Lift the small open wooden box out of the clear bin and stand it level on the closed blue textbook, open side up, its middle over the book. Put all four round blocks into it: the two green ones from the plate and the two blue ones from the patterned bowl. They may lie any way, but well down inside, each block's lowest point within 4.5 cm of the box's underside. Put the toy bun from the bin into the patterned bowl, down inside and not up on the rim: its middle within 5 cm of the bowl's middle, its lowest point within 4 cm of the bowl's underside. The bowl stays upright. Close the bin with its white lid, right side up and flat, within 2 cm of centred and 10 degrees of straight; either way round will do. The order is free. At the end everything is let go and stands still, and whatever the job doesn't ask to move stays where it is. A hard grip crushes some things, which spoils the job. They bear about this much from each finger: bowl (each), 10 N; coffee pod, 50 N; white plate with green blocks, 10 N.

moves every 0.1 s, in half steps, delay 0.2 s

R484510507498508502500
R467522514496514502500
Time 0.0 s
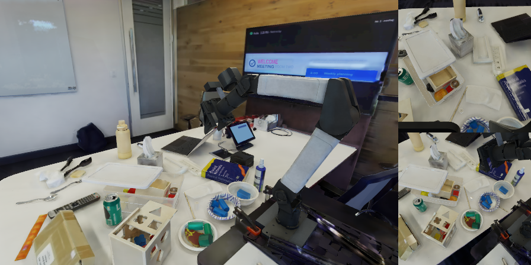C520 R512564438448567552573504568072

R424532538494534510484
R385544558493550516484
R363564571489566519481
R363576577487574521495
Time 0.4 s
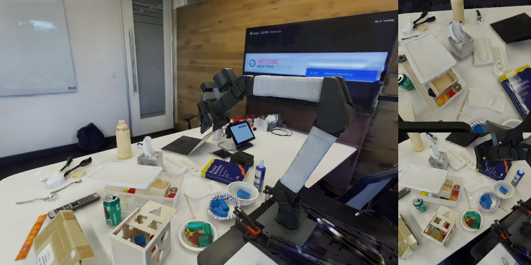C520 R505566440449567554577507564056

R370582578487580521480
R373586576487582521495
R377592572487582519480
R381598564485580517495
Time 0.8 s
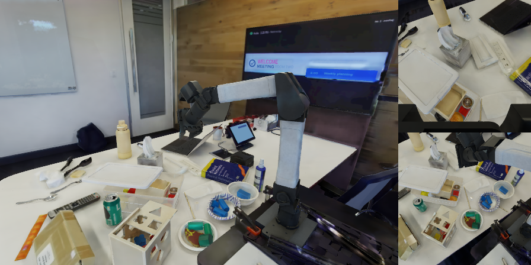C520 R481578449462568562591516538032

R408618550484572507485
R437642533480562497500
R481656513479546485493
R504662502481534477500
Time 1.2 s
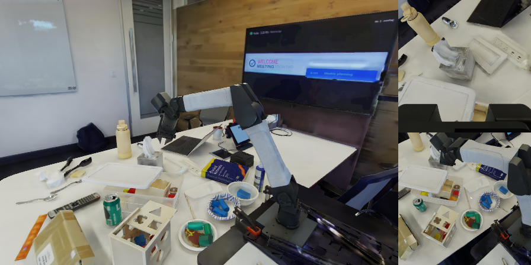C520 R457589461475568569595530505012

R524638493483522475500
R524612491487514477500
R523582489491508480500
R520564491495506482500
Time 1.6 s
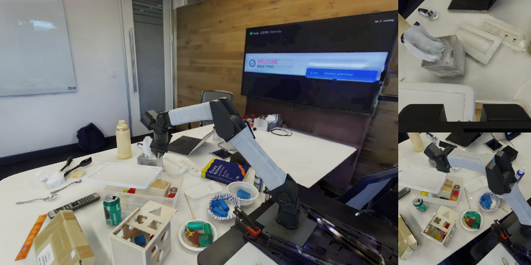C520 R453608463488574567596526488011

R520554491495504484500
R520554491495504484500
R529568483491502480500
R541580478489502477500
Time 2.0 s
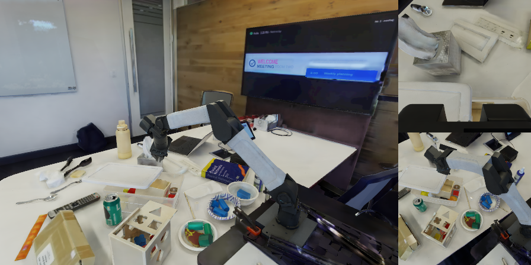C520 R453612463491575566596524486011

R539578478491502476500
R539578478491502476500
R537572478491502478500
R535570480491502478500
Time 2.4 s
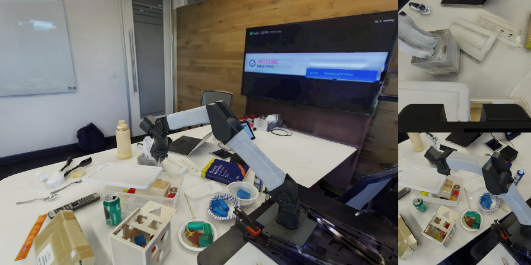C520 R454613463491575566596523486011

R535570480491502478500
R529560483493502480500
R523542485493502486500
R514516491498502492500
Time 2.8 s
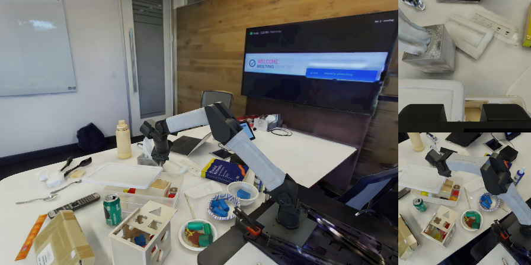C520 R456618462495577564597518485011

R504496498
R498490504
R496490502
R496490502
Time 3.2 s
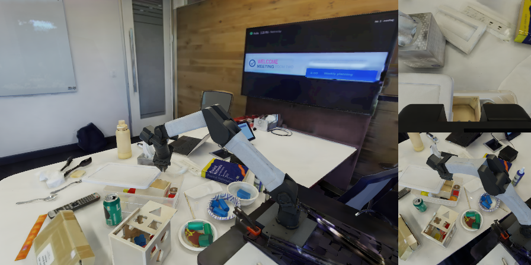C520 R459623460501578562598512484011

R494490502
R494490502
R494490502
R494490502
R494490502
R494490502
R494506502
R494524502500498502500
R494546504500500500500
R492570504498500498500
R486584505500500500500
R478584505502498504500
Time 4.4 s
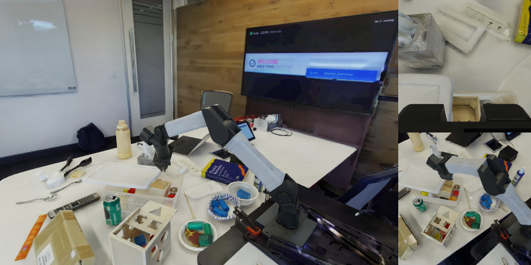C520 R459624460501578562598512484011

R464552510507500512500
R455526512511500520500
R453516512511500520500
R453516512511500520500
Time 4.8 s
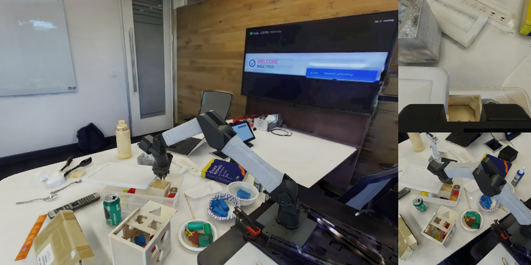C520 R457633460501578562598511484011

R463520512509500516500
R467522512509500516500
R473518511507502514500
R478518509507502512500
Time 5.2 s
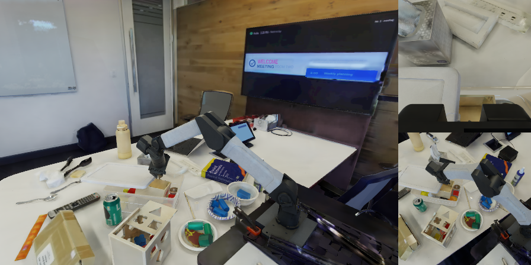C520 R452633461495576565597519485011

R486522505504500508500
R490524504
R502482500502500506500
R512442497504500508500
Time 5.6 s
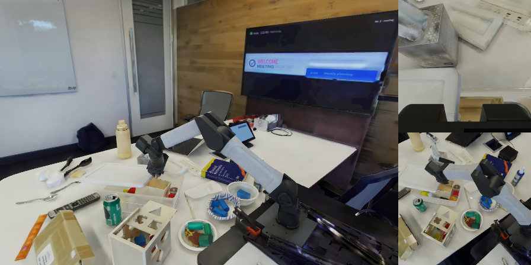C520 R449632462492574567596524485011

R539436486500500502511
R555420483500500500511
R563420483498500498513
R571440479496500494505
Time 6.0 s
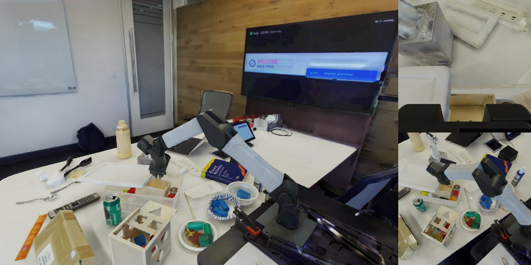C520 R453631459494575566597521485019

R567512477491498484506
R567578479487500477500
R550586490487500481500
R538578494489500484500
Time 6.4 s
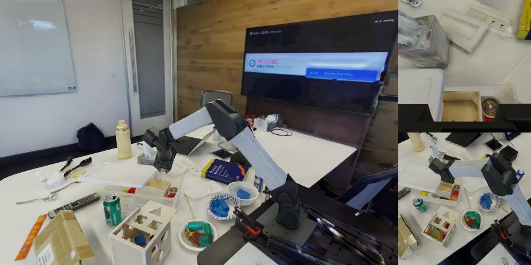C520 R460623456495575566597520485027

R530562499491500488500
R524548499494498492500
R522538501496498494500
R520536501496498494500
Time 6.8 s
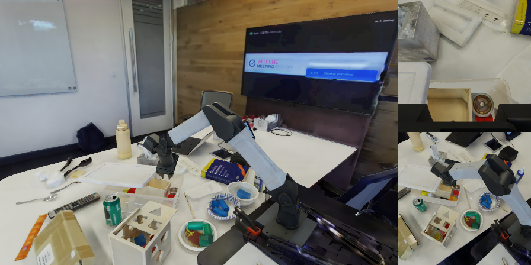C520 R463629455499577564598515484028

R518532503496498494500
R514530503
R514530503
R514528503
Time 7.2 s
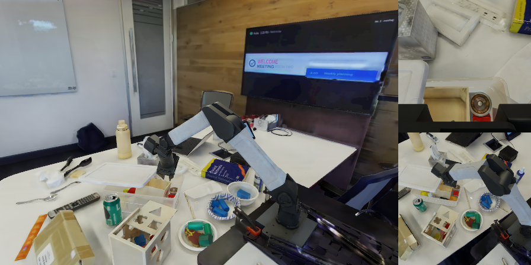C520 R464630454500578563598514484028

R510522500
R502510498
R494500498
R490496498
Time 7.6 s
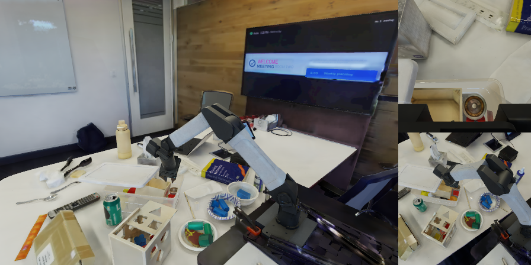C520 R467634455502578562598510484028

R494496498
R496498498
R496496498
R498496498
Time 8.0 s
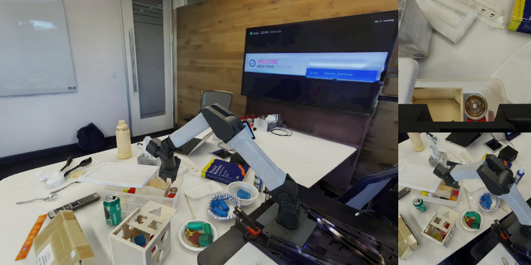C520 R466634455501579562598511485028

R498496498
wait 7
R498510504
R494524506502500502500
R492536506
R490548506502500504500
R492554506
R492552506
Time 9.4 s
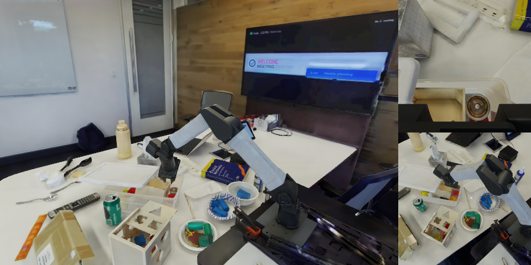C520 R465636455500578562598512485028

R492544504502500504500
R492538504
R492526504
R496524502
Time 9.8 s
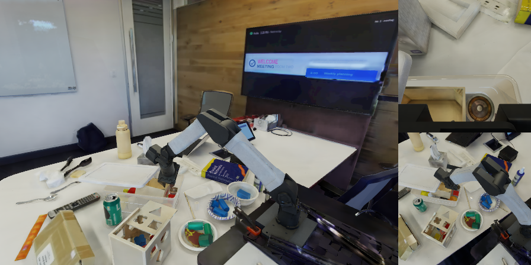C520 R464643456499578563598513485028

R500522500
R502520500
R504518500
R504518498
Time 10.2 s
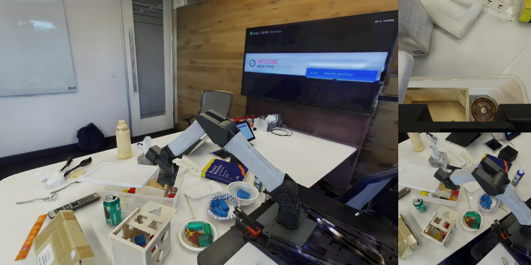C520 R463644457498577563598515485028

R504518498500500500472
R504516498500500498472
R506512498500500498484
R504508498
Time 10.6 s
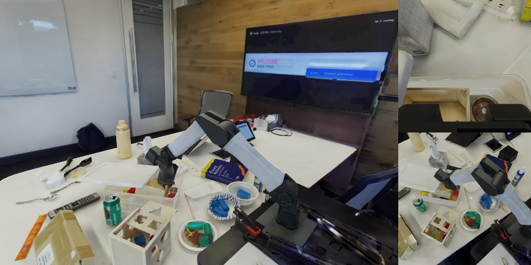C520 R463645457497577564598516485009

R506508498
R506508498
R498504494
R492500492500498500498
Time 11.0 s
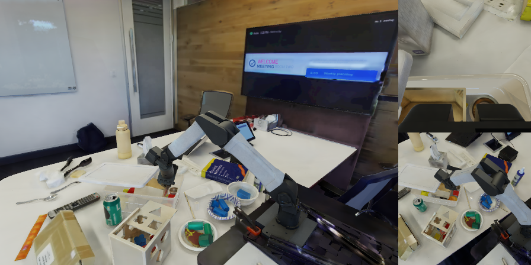C520 R463645457497577564598516485002

R492500494
R494500496
R494500496
R494500496
R494500496
R494500496
R494500496
R496500496
R496500496
R498500496
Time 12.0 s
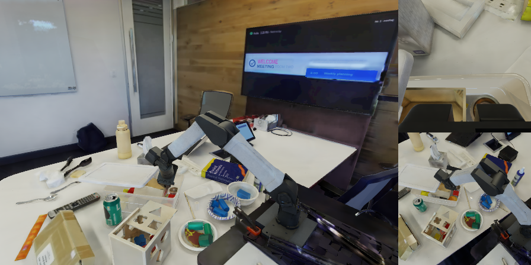C520 R462645457497577564598516485002

R500500496
R500500496
R502500496
hold
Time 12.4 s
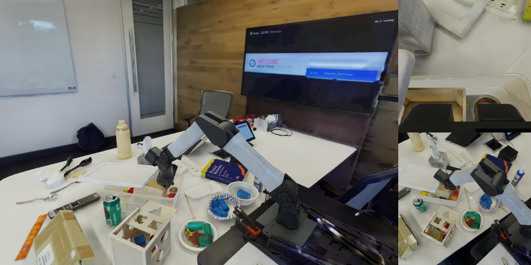C520 R462645457497576564598516485002

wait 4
R498484498504500492498
R494470500509500488498
R494456502517500479498
R500446506523502473498
R509436512525502469498
R515430515524500465498
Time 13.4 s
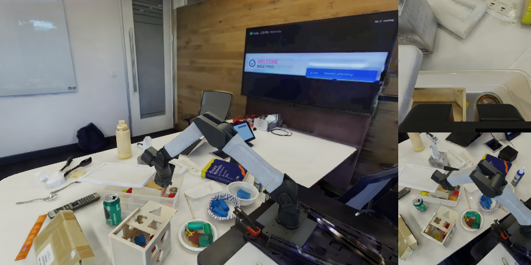C520 R460643455501575566599511487002

R527426521524500463498
R535422524524500459498
R541418528522500459498
R543418530520498457498
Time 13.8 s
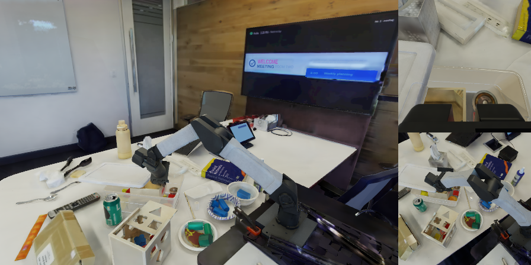C520 R460638452510570571599495491002

R543418528518496457498
R541418526516496457498
R539418524514494459498
R539420524512494459498
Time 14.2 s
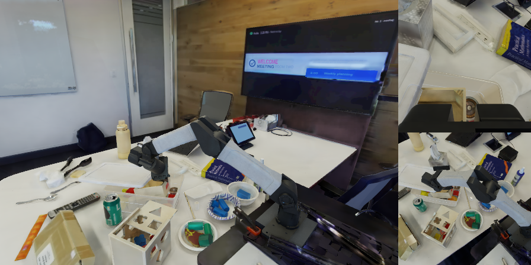C520 R464631453521564574597476494002

R543420522512494459498
R543422522512494461498
R545396520515496471498
R545370518517496481498
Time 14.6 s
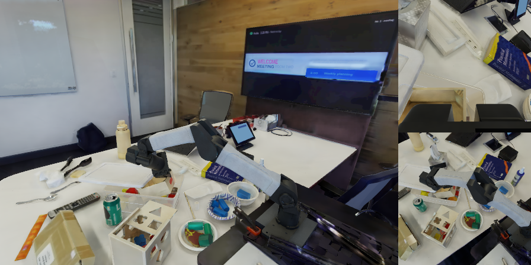C520 R468625453529559575591458498003

R547366518518498491498
R551358518520498497498
R555350515523500513498
R557350517523502527498
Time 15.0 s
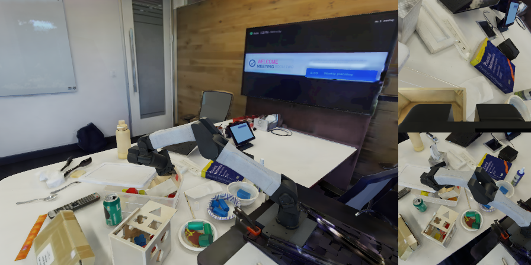C520 R475620451535555575584446500003

R557362515527508555498
R547372518530514581498
R552404548530520581498
R552430580530524575498
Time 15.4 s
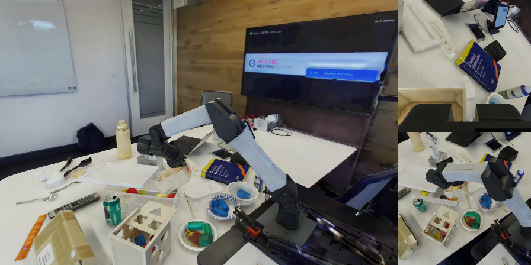C520 R488606447533555577585448500003

R564458615531528561498
R584472630528528549498
R597470636528526541498
R601456639532524541498
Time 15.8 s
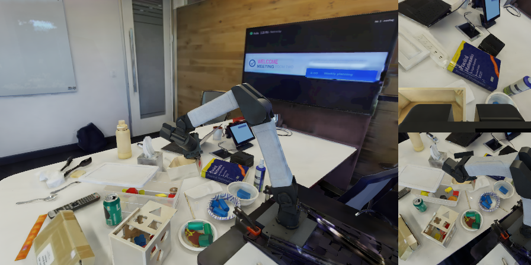C520 R503603454530558576594470486003

R599444643536522540498
R597438644538520538498
R601460641534520532498
R607482639527520527498
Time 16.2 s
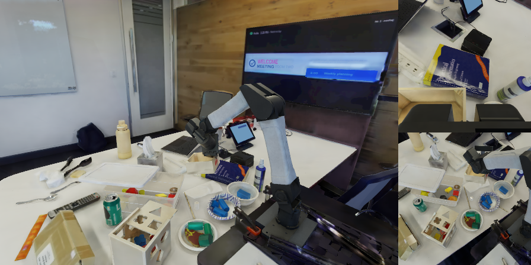C520 R524608470536559572593479471003

R609480639529520525498
R611480641529520525498
R602490633527518521498
R591488636531516521498
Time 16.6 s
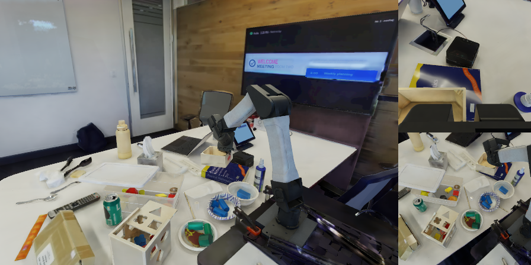C520 R543612487541559570590489457003

R558502617529512517498
R537518594525506513498
R515512567522504509498
R505502556520502507498
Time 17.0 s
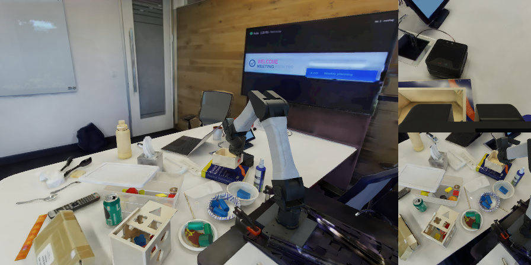C520 R558622500544562565585494448003

R503476554524502505498
R505460558528504505498
R505450560528504505498
R507448558528504505498
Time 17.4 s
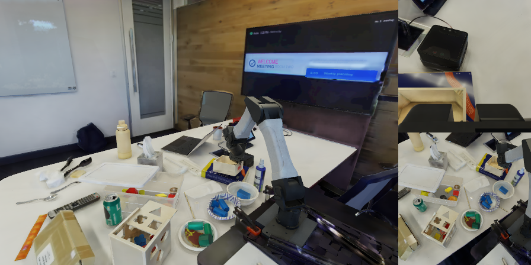C520 R559633500543565563586493449003

R508450550526504505498
R510452544524504505498
R510452542522504503498
R510454540522504503498
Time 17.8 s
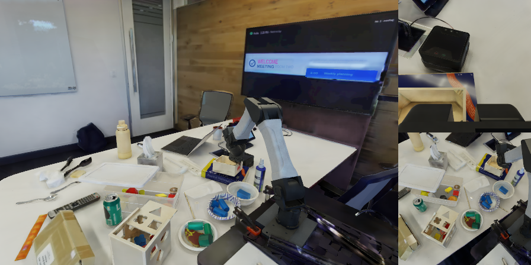C520 R559634501543564564586494449003

R510454540522504503498
R512454539522504503498
R510454540522504503498
R510454540520504503498
R508456536520504503498
R507460530516504503498
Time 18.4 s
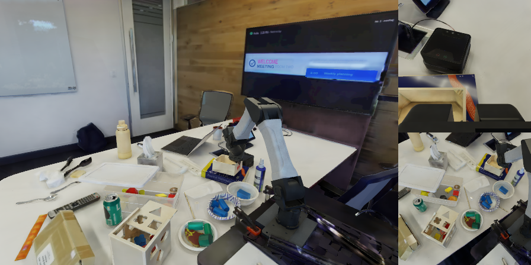C520 R558633502542563565586495449003

R507464526514504501498
R505468518510504502498
R501472514508502500498
R500476510506502500498
